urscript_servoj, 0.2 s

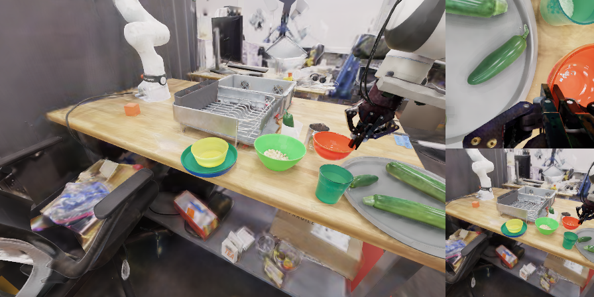R joints -19 23 10 -133 26 153 12, 509 -54 111, 4 26 -97, 72 66 20, 6. Camera 263 485 390, 75 -38 -54, -45 -89 1
servoj([-0.3357, 0.3933, 0.1669, -2.3212, 0.4482, 2.6773, 0.2018])
rq_move(237)

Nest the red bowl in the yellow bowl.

servoj([-0.3348, 0.3575, 0.1618, -2.3394, 0.4482, 2.6450, 0.2243])
rq_move(255)
